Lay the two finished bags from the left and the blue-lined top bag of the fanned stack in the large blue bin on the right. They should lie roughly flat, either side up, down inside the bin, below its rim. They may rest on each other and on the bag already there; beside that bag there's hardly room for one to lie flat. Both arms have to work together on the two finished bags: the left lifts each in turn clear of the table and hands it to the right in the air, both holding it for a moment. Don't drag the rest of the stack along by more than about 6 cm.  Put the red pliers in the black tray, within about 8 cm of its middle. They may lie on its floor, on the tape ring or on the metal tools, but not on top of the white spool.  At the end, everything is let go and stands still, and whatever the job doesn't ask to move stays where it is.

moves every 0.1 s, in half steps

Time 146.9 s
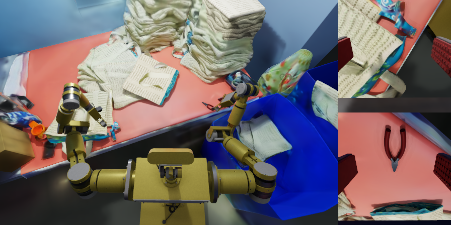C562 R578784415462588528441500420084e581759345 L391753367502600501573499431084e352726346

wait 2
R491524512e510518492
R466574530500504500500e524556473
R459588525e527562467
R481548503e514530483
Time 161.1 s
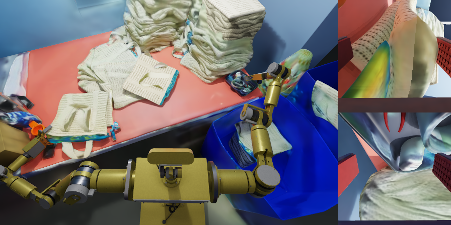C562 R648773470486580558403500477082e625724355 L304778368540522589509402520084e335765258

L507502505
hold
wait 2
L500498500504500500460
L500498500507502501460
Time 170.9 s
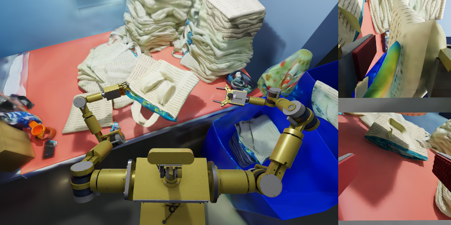C562 R568757420410521538531471590082e651685334 L442745431589513543513401504038e397772339

R408464448426526573500e526522488
R419464448424524569500e525522487
R430466452420520567500e525520487
R441470450419518565500e523520488
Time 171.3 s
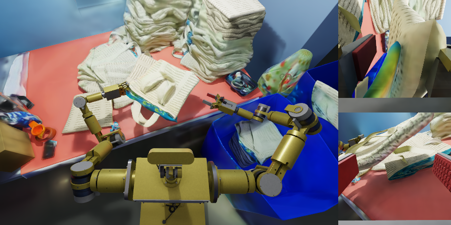C562 R551749410413499549543547577082e656690331 L442745431589513543513401504038e397772339

R450478450421516559500e520518487
R453484448422510554500e518518488
R460488447428508548500e518516488
R465492448436506542500e515514490
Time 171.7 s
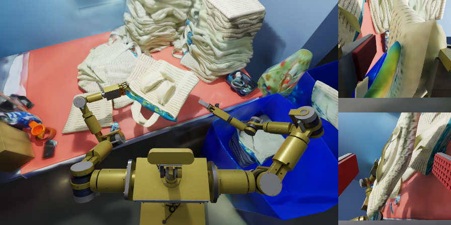C562 R541746399419496558518593532082e660693328 L442745431589513543513401504038e397772339

R469496451446502534500e513512491
R477496458457502526500e511510492
R483498468468502520500e508508493
R489498481482500512500e504506498
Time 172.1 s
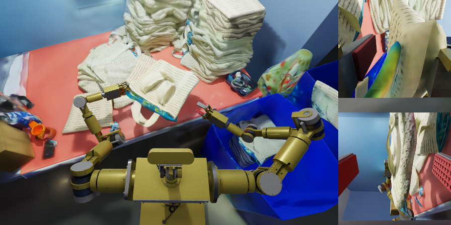C562 R537746391420499560501600502082e662695327 L442745431589513543513401504038e397772339

R496500493495500503500e502500499
hold
hold
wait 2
R491502509e493504508
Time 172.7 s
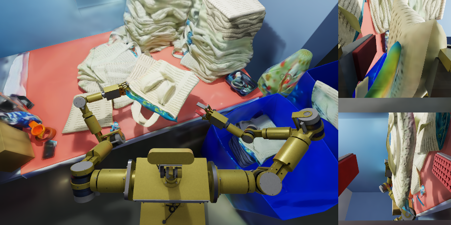C562 R536746391420499560500600501082e662695327 L442745431589513543513401504038e397772339

R467512536504494500500e477520533
R439520563509488500500e457542558
R419522581510490501500e442558568
R415524583509492504500e435568565
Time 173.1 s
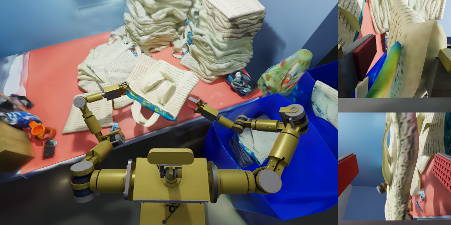C562 R525749403416496555499600506082e654704337 L442745431589513543513401504038e397772339

R427522570505494504500e444562551
R454514546e463542529
R481506515e485518510
R496502500
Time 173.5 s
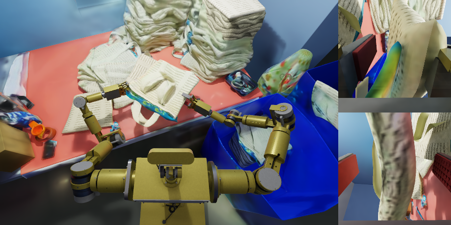C562 R514752413415493553497600508082e646712344 L442745431589513543513401504038e397772339

hold
hold
hold
R500500500501500502460
R500498500501500502460
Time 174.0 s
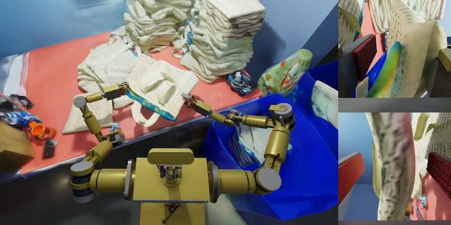C562 R514752413415493553497600508072e646713344 L442745431589513543513401504038e397772339

R500500500500500500460
R500500500500500500460
R500500500500500500467
R500500500500500500477
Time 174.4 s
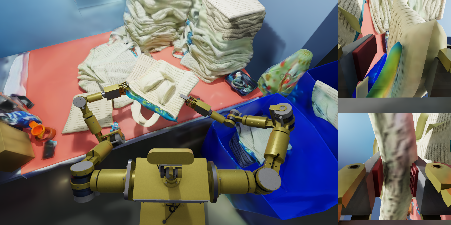C562 R514752413415493553497600508022e646713344 L442745431589513543513401503038e397772339

R500500500500500500478
R500500500500500500478
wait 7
L500500500500500500540
L500500500500500500540
L500500500502500499540
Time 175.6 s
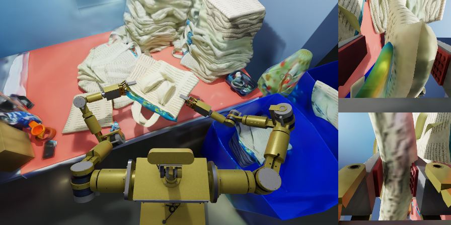C562 R515753413415493553497600508022e646713344 L442744431590513543512401505067e397772339

L498500501503500501523
L500500500501500502507
hold
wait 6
R519504497502502499490e511500494
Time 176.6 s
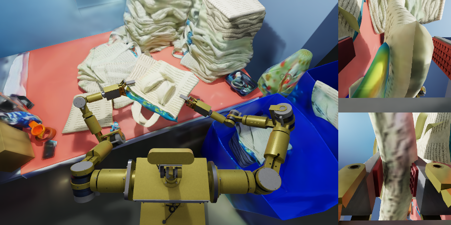C562 R515753413415493553497600508022e647713343 L442744431589513543512401504081e397772339

R567512486506504499490e537494475
R622520465510506501490e563486452
R661524439510508501490e582482430
R676520413507508505490e588478411
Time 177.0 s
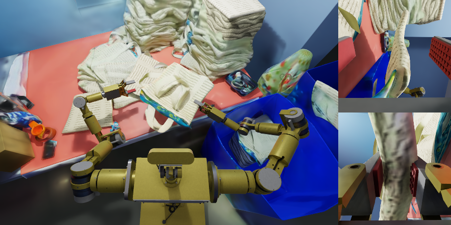C562 R543756402418487555496599516022e660710332 L442744431589513543512401504081e397772339

R669508396505508509490e582480405
R644500392503506510490e569480405
R607492407500504509490e549486423
R564494442498504505490e529490450
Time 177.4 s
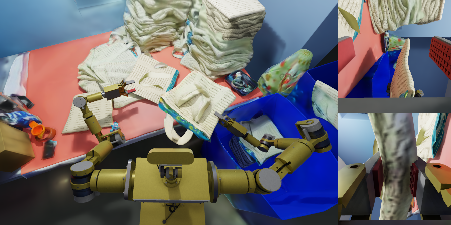C562 R570756381421481558490598518022e673706315 L442744431589513543512401504081e397772339

R523498480e510498481
R504500498
hold
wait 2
R529508503498504501490e506502490
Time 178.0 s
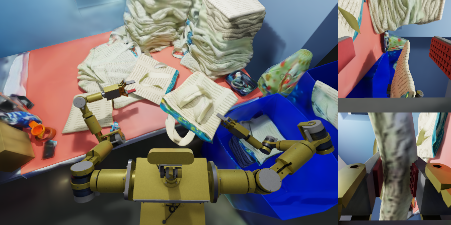C562 R572755380421480559489598518022e675706311 L442744431589513543512401504081e397772339

R603534505493516499490e521500459
R694564492489530497490e535498419
R759580452485540494490e541496387
R786584394480542493490e536488366
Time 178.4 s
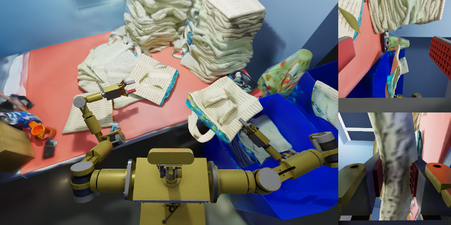C562 R617768372437488577494599511022e681705294 L442744431589513543512401504081e397772339

R776570338476540493490e523484355
R732548300474534494490e509478358
R674526293474526498490e498480376
R614510326478520501490e490482403
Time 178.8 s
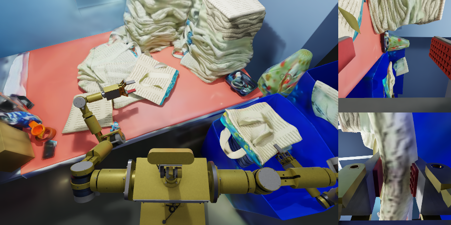C562 R662777331456506589496600492022e683701267 L442744431589513543512401504081e397772339

R560502392488512500490e492490443
R519502460496504500490e495496473
R503500494
hold
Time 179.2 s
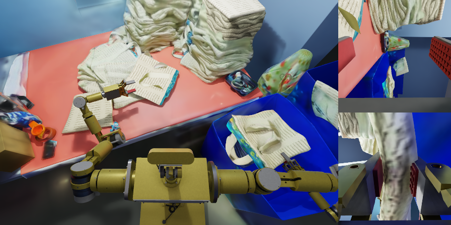C562 R667777322459508591496599489022e682700261 L442744431589513543512401504081e397772339

hold
hold
R515520510493500495490e502498520
R551572538477500483490e507500558
R588628568461498471490e506510595
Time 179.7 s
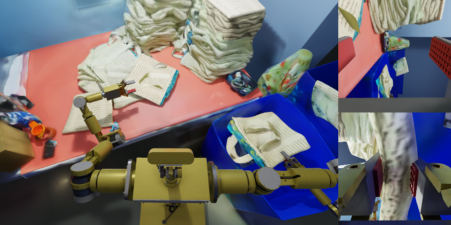C562 R672784326460518590502598481022e683700266 L442744431589513543512401504081e397772339

R606664581454500466490e504530621
R597672581459502470490e500552616
R574650564468504479490e495560591
R540600535480504488490e494544556
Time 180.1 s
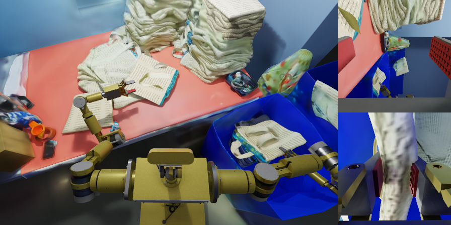C562 R694821343471554579522584451022e683709290 L442744431589513543512401504081e397772339

R511538512491502496490e498516522
R501508502
hold
hold
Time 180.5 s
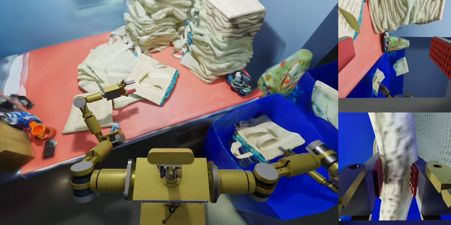C562 R695824344472556578522583448022e682711292 L442744431589513543512401504081e397772339

hold
R501512497500500500540
R500522496497500499540
R501528493496500500540
R502528495497500499537
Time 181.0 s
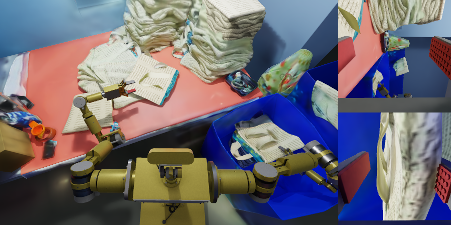C562 R695828344472557577522582447061e682714293 L442744431589513543512401504081e397772339

R501530490496500497522
R501528493496500500513
R501528493
R501528493496500500500
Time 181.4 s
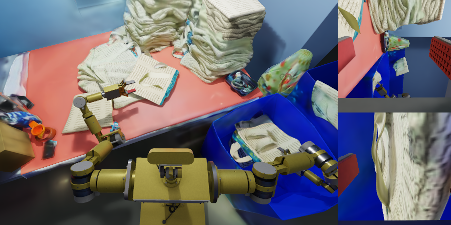C562 R696835342473560576523580445082e682720295 L442744431589513543512401504081e397772339

R502530492
R502526495497500499500
R502528492495500498500
R502526492
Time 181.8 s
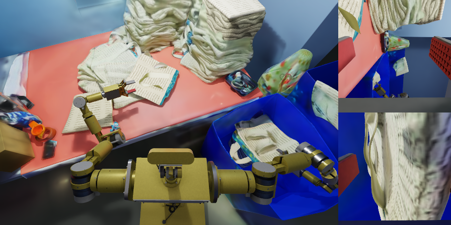C562 R697840341473562574523579443082e681724296 L442744431589513543512401504081e397772339

R501522490497500499500
R504520486495502498500
R505516484
R505512484496500500500
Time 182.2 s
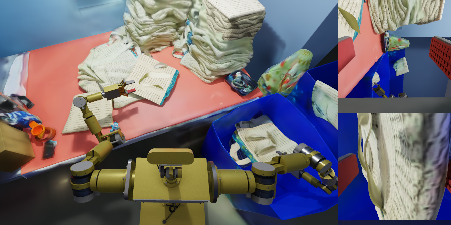C562 R697844338474564572523577440082e681727296 L442744431589513543512401504081e397772339

R506510478493500499500
R508506477
R508502477495500498500
R509502475493500499500
